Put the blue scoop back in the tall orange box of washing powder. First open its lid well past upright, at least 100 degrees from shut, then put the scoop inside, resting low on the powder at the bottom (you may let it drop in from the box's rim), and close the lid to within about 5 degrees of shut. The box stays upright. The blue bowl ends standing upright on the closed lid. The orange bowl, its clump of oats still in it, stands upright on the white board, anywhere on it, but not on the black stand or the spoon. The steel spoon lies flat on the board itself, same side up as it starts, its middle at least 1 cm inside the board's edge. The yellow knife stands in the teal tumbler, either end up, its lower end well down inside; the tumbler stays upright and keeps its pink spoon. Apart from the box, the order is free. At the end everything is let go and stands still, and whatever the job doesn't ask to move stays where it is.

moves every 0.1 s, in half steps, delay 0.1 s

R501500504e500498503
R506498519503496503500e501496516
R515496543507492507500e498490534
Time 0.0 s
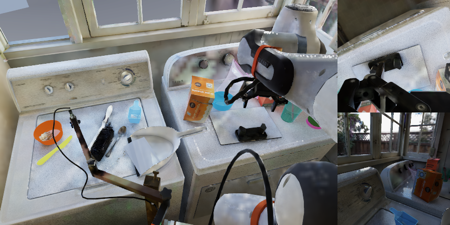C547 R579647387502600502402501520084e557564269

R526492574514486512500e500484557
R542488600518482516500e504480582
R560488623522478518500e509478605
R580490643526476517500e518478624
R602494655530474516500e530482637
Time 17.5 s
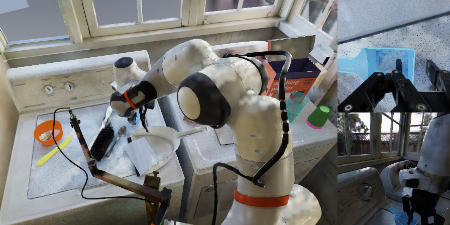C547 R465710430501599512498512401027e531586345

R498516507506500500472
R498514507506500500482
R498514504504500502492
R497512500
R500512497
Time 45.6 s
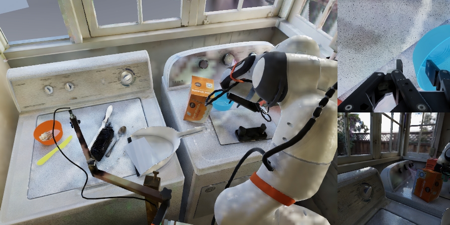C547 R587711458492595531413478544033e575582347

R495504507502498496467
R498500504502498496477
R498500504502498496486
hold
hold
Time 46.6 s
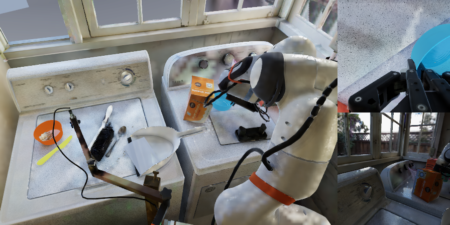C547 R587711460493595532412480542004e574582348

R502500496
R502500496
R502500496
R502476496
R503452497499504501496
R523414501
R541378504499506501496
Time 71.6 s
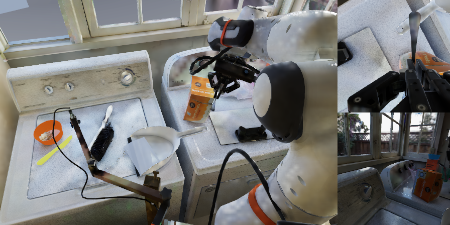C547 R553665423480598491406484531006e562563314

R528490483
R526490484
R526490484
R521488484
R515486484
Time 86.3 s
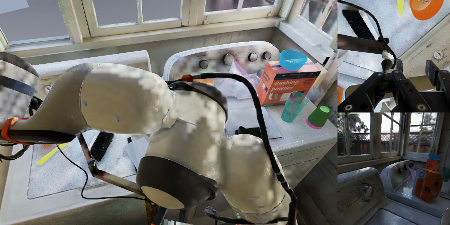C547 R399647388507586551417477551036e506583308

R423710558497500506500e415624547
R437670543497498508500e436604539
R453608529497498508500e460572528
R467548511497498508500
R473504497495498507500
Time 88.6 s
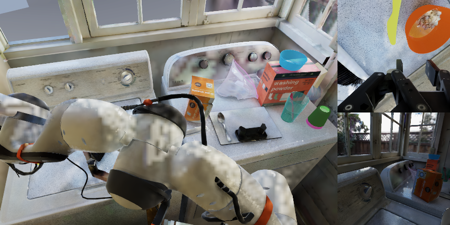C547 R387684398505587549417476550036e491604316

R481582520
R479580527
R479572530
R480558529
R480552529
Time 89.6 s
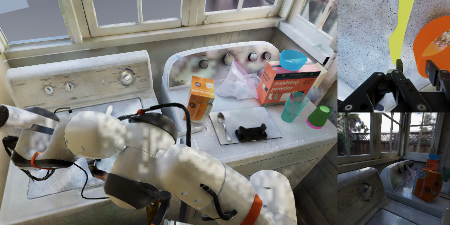C547 R386705404505587548416478549036e487616321

R485526513
R485526513
R487524512
R487524512
R487520512501498499464
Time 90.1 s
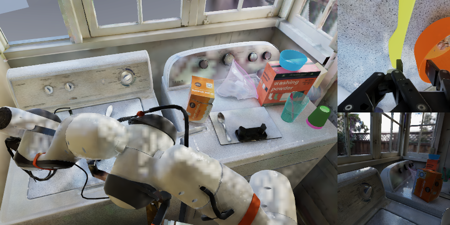C547 R386707405505587548416478549036e487619321

R487516509501498499464
R485514508501498499467
R488512505503500500477
R490510504501500499487
R490510504
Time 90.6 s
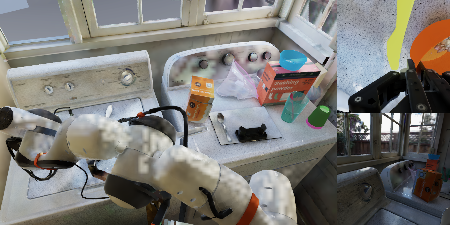C547 R386708406505587548415478548004e487621322

R493510504
R497510503
R499510501
R503510500
R504510499
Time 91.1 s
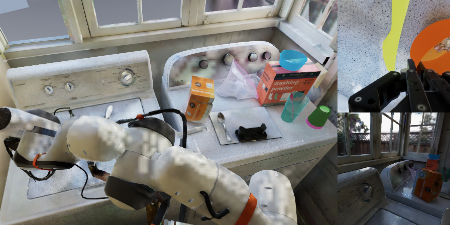C547 R384708407504587549415477548004e486623323

R506510500
R506510500
R506510500
R506510500
R506510500
R506510500
R507488496500502500496
R509466492500504500496
R520430471500508500496
R531396451500512500496
R540364428500514500496
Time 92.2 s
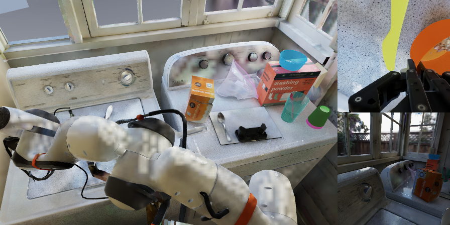C547 R384706405505587549416477549004e487620321

R542382436500512500496
R555378429500514500496
R566378427500516500496
R575370422501518499496
R577358415501518499496
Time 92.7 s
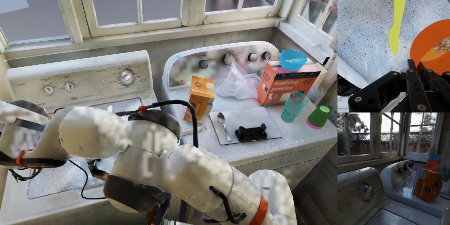C547 R386686394507588548419477554004e490606315

R567388434501514499496
R568388436503514500496
R573386437504516499496
R576374432506518500496
R576362423506518500496
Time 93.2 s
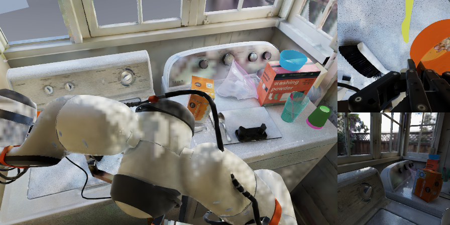C547 R392667381511588545423479560004e497593308

R575354419506516500496
R576354420506516500496
R578356425507518502496
R576360429508518500496
R574362430508518500496
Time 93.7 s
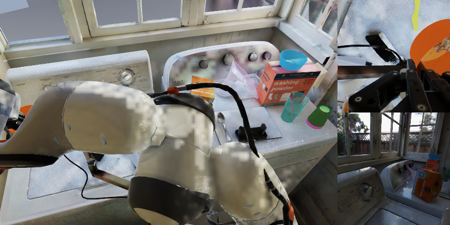C547 R400643365515589544428480566004e505582301

R570366434508518500496
R565366438507518502496
R555384453508516503496
R547400466510514502496
R536432486510512502496
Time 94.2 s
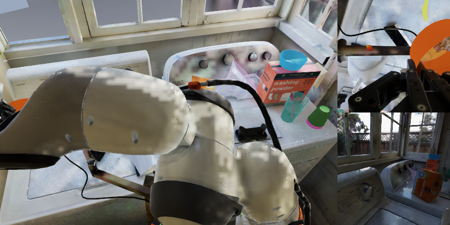C547 R408623351518589542432481571004e511577297

R527456500510510502496
R521472511510508502496
R519478515510508502496
R519478515510508502496
R517480509507506502496
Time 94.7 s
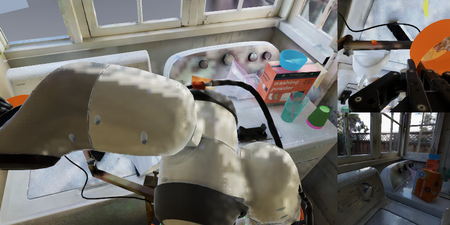C547 R410619351519588543434479572004e512576297

R514486504
R510492499
R507498499
R506504497
R504508499
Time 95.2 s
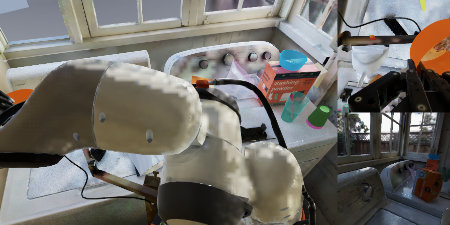C547 R411617352519587545436477573004e513575296

R503506500
hold
hold
R496498501
R496498501
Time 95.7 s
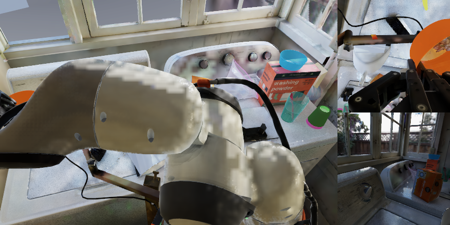C547 R412617351520587544436477573004e514575296

R494500500
R494500500
R496502501
R496502501
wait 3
R505502514500502500496e503498503
R524506551500510500497e508496515
R558512606501522501497e518490532
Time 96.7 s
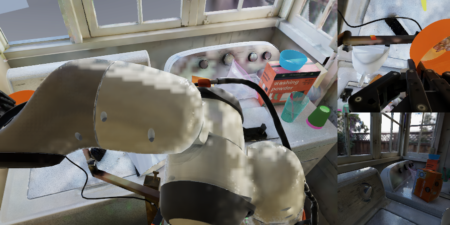C547 R412618353520587545436477574004e515575298

R600520668501536501497e531484550
R652526719500550503497e549478566
R625520665499538501497e543480550
R659526677497544503497e557476554
R703532683500554503497e569474553
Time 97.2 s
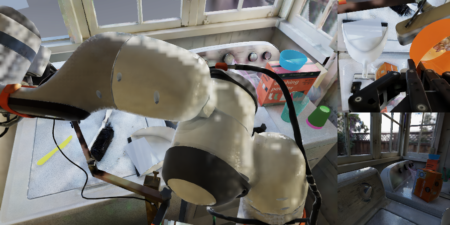C547 R434621388531587539457476587004e520572307

R662526634500542503497e559478538
R716536653498552504497e574474541
R768542651500562506497e590472537
R713534607501548504497e574478525
R761542607501556504497e587476521
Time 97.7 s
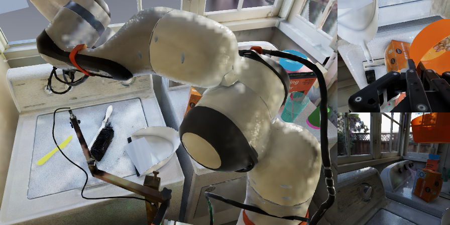C547 R471627417541587527487476596004e530569315

R796546583501562504497e597474512
R727536551501548504497e575480505
R762542536500554506497e584480497
R778546510503560506497e587480486
R707534496501546504497e567484485
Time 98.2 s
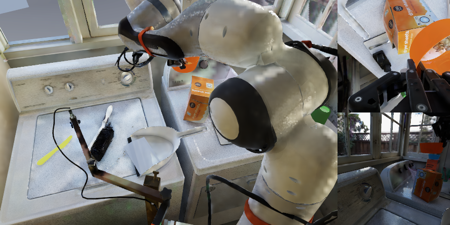C547 R528637433548587508526477594004e545566318

R725538480503548506497e571484477
R720538460504550504497e567484469
R727540444504552504497e566486462
R711538436503548503497e559486461
R666530436504540504497e547490463
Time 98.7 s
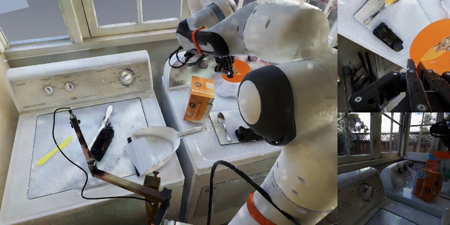C547 R574646428546588492555478580004e557564316

R603518453504526502497e531492469
R545506473504514502497e518494478
R512496489504506499497
R499492499
R497490503
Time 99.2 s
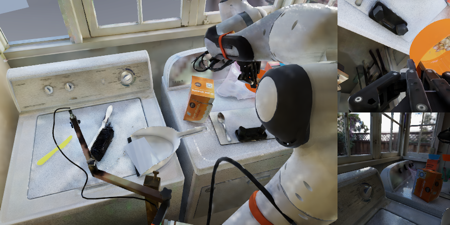C547 R587649422544589488564479574004e562563312

R498488504
R500488503
R500488503
R501490501
R501494501
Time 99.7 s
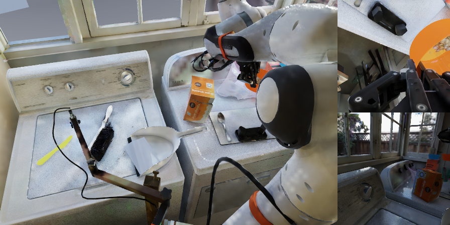C547 R586649422544589489564477573004e562562312

hold
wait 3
R511522506
R519544512
R529570520
R533592527
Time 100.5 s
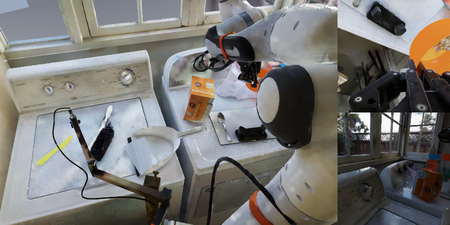C547 R588651423544589489564477573004e562563313

R537602529
R538604530
R537604532
R535602530
R526580525
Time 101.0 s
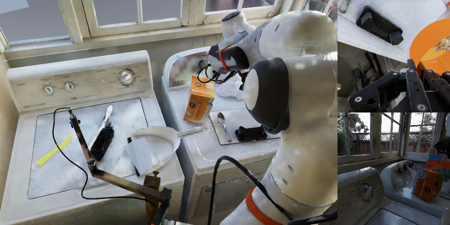C547 R595668427546588489564476573004e559565322

R524580524
R526582525500502506497
R528590528500502506497
R524576524498502507497
R526580525498500507497
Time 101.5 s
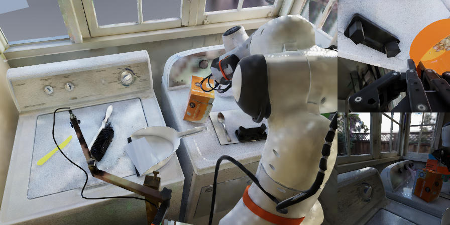C547 R600682430546588489564475573004e557569331

R527584530500500506497
R529586533
R524566530
R520562528
R514556525
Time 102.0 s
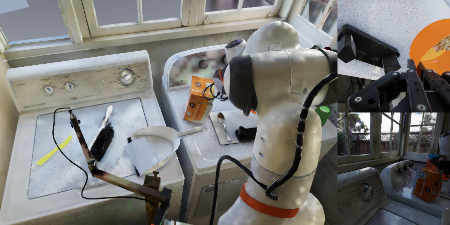C547 R604695433546588489565476572004e556574339

R511552525
R509542519
R506538519
R503534516
R503532516
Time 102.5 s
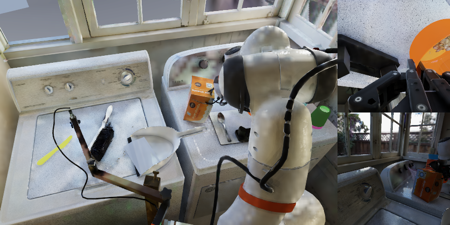C547 R605702434546588489564476573004e555578343

R502530514
R502526514
R502524514
R501522513
R501522513
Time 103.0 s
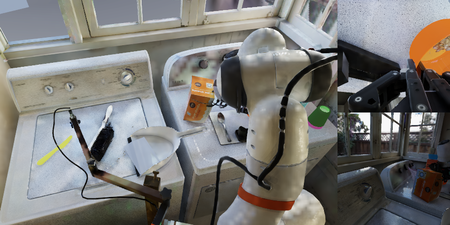C547 R606705434546588489564476573004e555579345

R501522513
R501518513500500506527
R501516513500500506527
R499512514500500506524
R499510514501500504515
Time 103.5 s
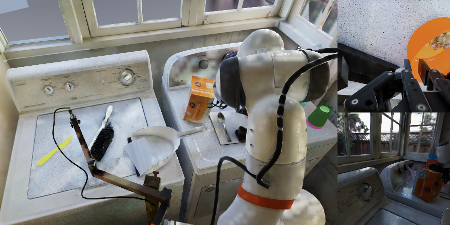C547 R606707434546588489564476573024e554580346

R499510511498500504506
R499512511
R501510510
R503508506
R503504503
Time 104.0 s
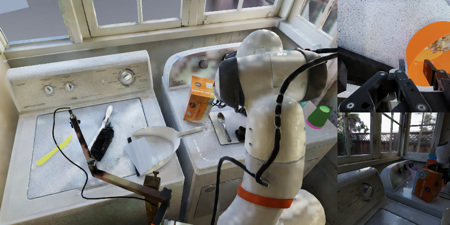C547 R606708436544589488565477573030e554581348

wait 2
R499496499
R499496499
R499496496
R499498496
R499498496
R499498496
R499498496
R496474496500496500500
R494452497500494500500
R490408495500488500518
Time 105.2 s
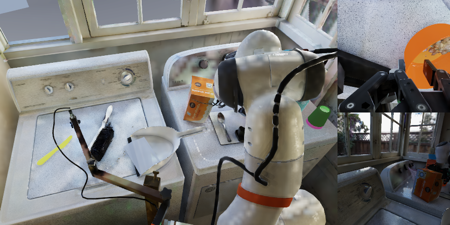C547 R606708436544589489564478573030e554581347

R489372494499484499518
R488344487497480497515
R493330480499478496506
R497328473499478496500
R500330470497478494500
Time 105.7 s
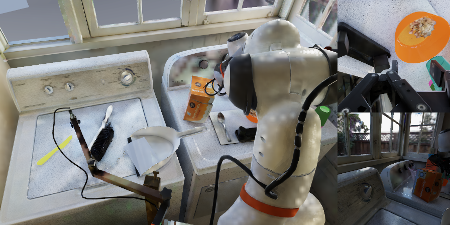C547 R603686437544589492557479579048e557573337

R500336467497478494500
R500340467497478494500
R501340472497478494500
R501340475497478494500
R501342477497478494500
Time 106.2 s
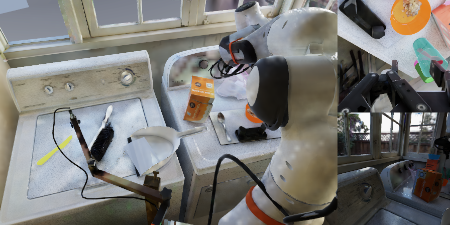C547 R602652433544590497546481587048e562564319

R501346480499478493500
R502370485498482491500
R503392489498484491500
R505434493498490491500
R507466499498494491500
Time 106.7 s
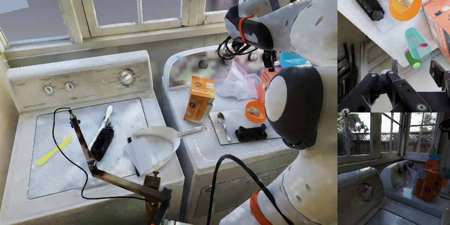C547 R601629429544590501536481592048e565562309

R510488502499498490500
R510496502499500490500
R510496502499500490500
R510498502500500492500
R507498502499500493500
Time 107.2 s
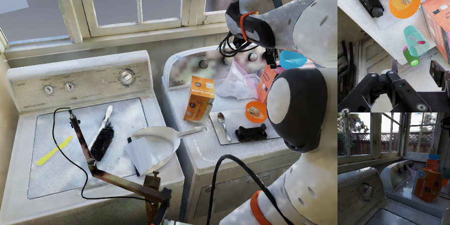C547 R602627429545589501534481592048e565562308

R506500503
R504502502
R503504503
hold
hold
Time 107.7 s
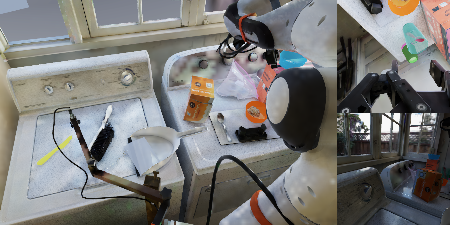C547 R602627429548588501533481592048e565562308

hold
R471496515500492500500e496500504
R388492549497468500500e481502517
R260490587493432498500e456506535
R285492578493438498500e457506533
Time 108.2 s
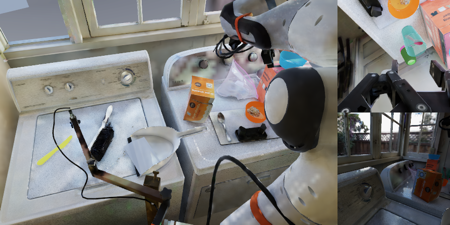C547 R591626434548588505523482596048e562562310

R176500582490410498500e434512546
R272504555489434499500e451510536
R150508536483402499500e426516540
R243508519486426502500e443514530
R108514474482394500500e412520528
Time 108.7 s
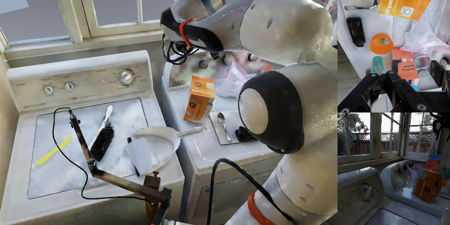C547 R534627443544586525472487595048e552564315

R211512472484420501500e434516519
R100520406480390499500e404524513
R218516426484418501500e431520511
R131524345480392499500e408528500
R244520383483422499500e433522501
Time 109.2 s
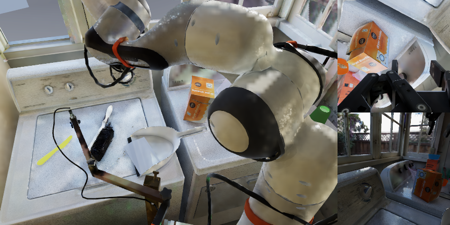C547 R470630427527588539423496564048e538567316

R186526307482400498500e417528489
R285520360485428498500e441522494
R255524303483416499500e431526484
R337516364486440499500e452520492
R333518338484436501500e450522486
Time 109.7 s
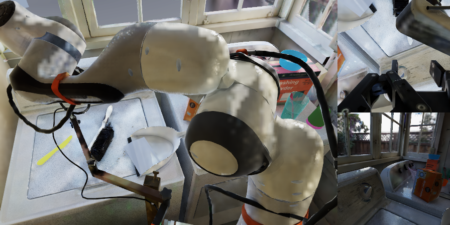C547 R423634392510590542402502519048e526570312

R369514367486448499500e460518488
R410510412487462501500e471514494
R448506458490478501500
R476502492491488502500
R488500505491492502500
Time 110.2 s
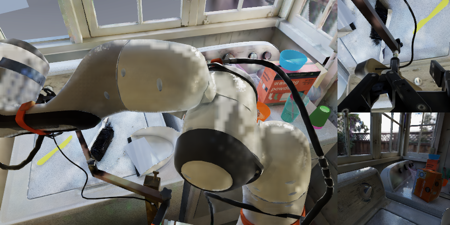C547 R408636375503591541400504498048e521572309

R490500504490494504500
R490500501490494504500
R491500502493496504500
R492502500
R493502498
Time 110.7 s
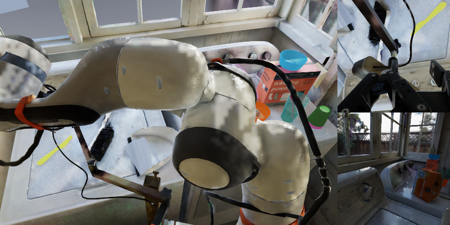C547 R407635376501593538400502496048e520573310

R496502496
R497502494
hold
hold
hold
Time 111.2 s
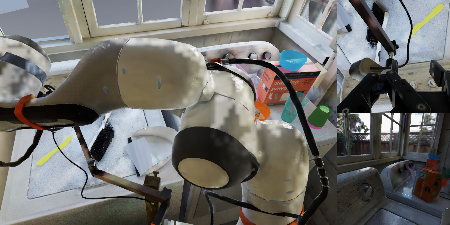C547 R406636375500593537400502495048e519574311

hold
R491514505e491506502
R465552515e464526514
R428608527e426558529
R395672541e390596543
R374726549e363634551
R402676540e390614540
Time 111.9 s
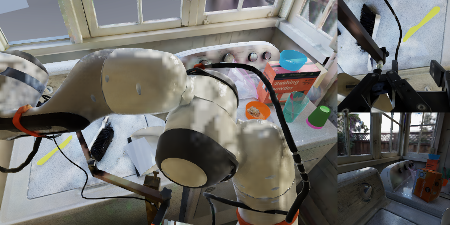C547 R396655378499594535400501494048e511582315

R406686539504504499500e395630536
R416678535508504500500e407634528
R425672533508504500500e417634521
R442640528510502499500e436614515
R461582522511502501500e457578506
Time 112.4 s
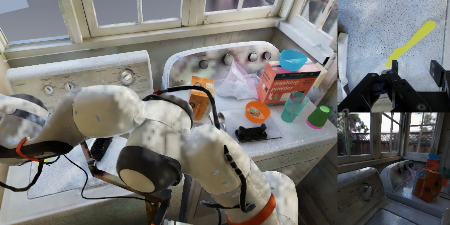C547 R383692382500595533400502495048e495601321

R474526516513502499500
R484490512511502501500
R490476509511502501500
R495480507511502498500
R501488504510502496500
